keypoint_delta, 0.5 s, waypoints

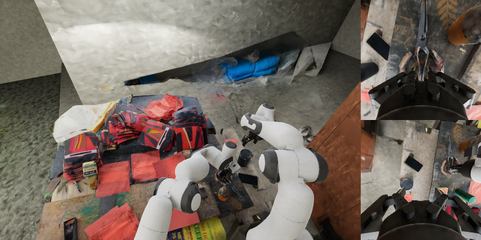R 475 984 804, -8 100 -3, -93 -9 -35, 85. L 302 1162 665, 2 100 -4, -83 0 -56, 25. Camera 1194, 0 69 73, 100 0 0

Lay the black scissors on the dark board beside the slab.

R500500500504500501496500498 L506502499478500498511501516
